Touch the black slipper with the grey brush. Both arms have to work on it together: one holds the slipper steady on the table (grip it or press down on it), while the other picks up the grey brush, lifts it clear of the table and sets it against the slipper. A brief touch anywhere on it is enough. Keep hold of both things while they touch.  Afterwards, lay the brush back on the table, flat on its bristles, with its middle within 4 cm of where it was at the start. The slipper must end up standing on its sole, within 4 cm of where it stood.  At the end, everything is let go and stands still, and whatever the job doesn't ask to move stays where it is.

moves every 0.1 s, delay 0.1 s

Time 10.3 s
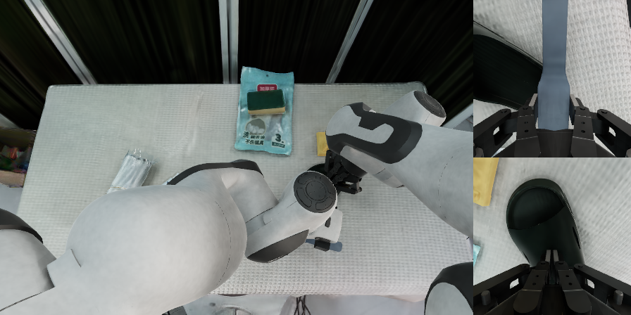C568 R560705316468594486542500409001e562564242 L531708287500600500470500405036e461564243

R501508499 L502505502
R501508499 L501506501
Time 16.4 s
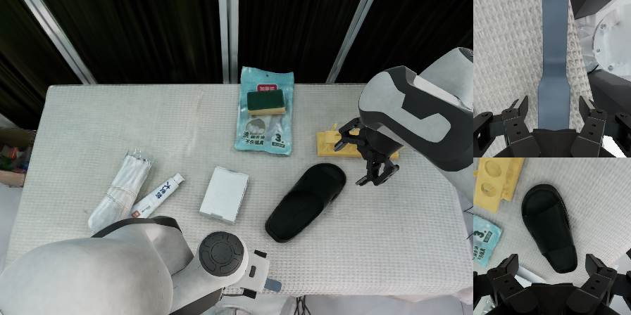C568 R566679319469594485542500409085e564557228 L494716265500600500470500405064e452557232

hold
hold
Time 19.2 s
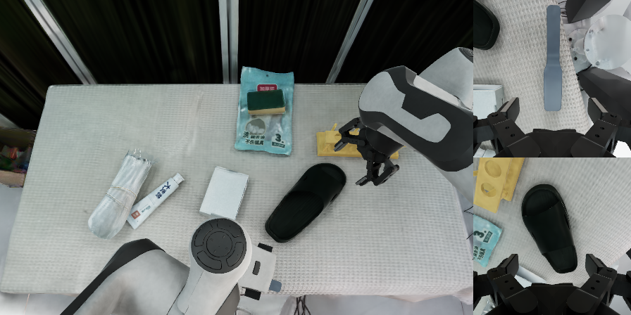C568 R566679319469594485542500409085e564557228 L494689265500600500470500405085e443553191

done
